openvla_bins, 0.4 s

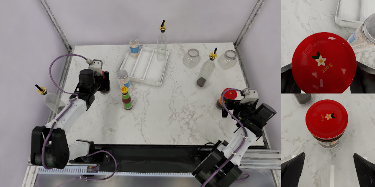R 453 63 904, 0 -54 84, 100 -4 -3, 84. L -204 -67 978, 15 -50 85, 99 11 -12, 66. Camera 949, -5 -50 -87

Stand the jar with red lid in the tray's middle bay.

128 128 128 128 128 128 254 128 127 129 128 128 128 75
